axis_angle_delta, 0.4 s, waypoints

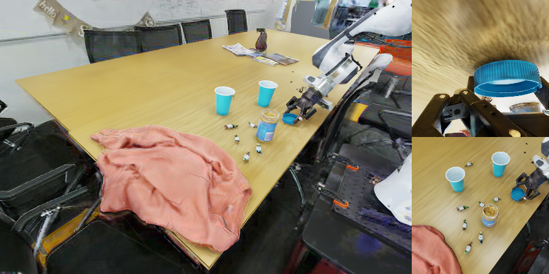R 433 -243 18, 33 57 -75, -84 54 4, 71. Camera 252 697 533, 46 -65 -60, -79 -61 5

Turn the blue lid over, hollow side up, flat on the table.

position: 1.7 -0.7 0.4; rotation: 0.41 -0.91 -0.06 4.4; gripper: 3.1
